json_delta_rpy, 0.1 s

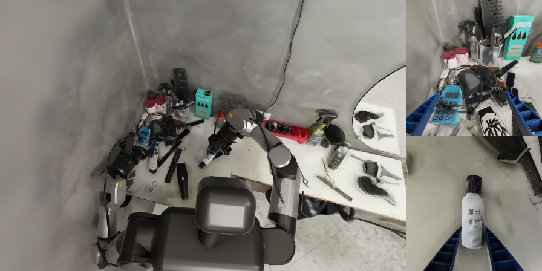R 433 -2 20, -25 39 -89, 54 81 21, 34. L 441 318 117, 93 -25 -27, -25 -97 0, 101. Camera -107 27 1081, 52 2 -85, 7 -100 2

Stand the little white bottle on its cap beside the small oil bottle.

{"right": {"position": {"x": -1.0, "y": 0.1, "z": 2.5}, "rotation": {"roll": -0.1, "pitch": -0.2, "yaw": 0.2}, "grip": 0.00}}
